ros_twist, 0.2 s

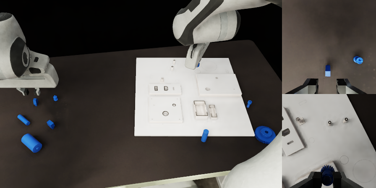R 607 -272 95, 1 0 -100, 84 -55 1, 14. L 539 310 65, 0 0 -100, -10 -99 0, 24. Camera -107 5 716, 68 -7 -73, -10 -99 0

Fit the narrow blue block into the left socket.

right_twist: {linear: {x: 0.213, y: 0.143, z: -0.008}, angular: {x: 0.00, y: 0.00, z: 0.00}}
right_gripper: {position: 0.000}
left_twist: {linear: {x: 0.000, y: 0.000, z: 0.000}, angular: {x: 0.00, y: 0.00, z: 0.00}}
left_gripper: {position: 0.026}
